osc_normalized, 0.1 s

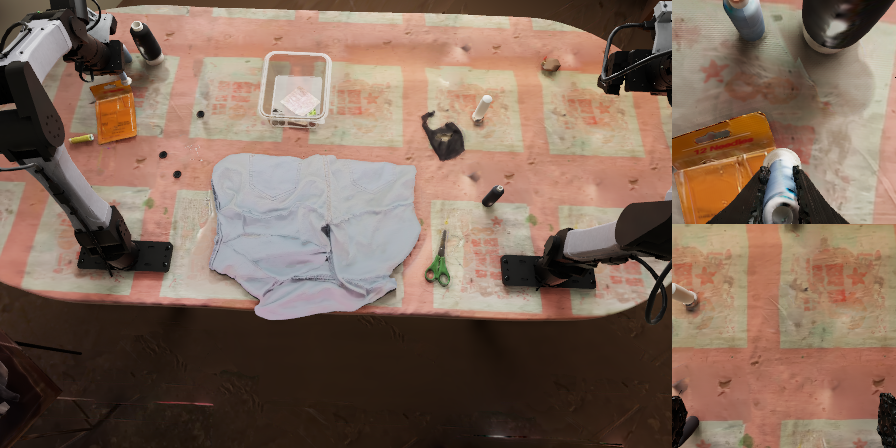R 275 -514 306, 47 -1 -88, -1 -100 1, 94. L 433 536 100, 40 2 -91, 8 -100 1, 14. Camera -266 -6 962, 35 1 -94, 4 -100 0

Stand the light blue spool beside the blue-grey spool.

[0.000, 0.000, 0.000, 0.000, 0.000, 0.000, -1.00, 0.025, 0.038, -0.008, 0.007, 0.001, 0.017, 0.80]
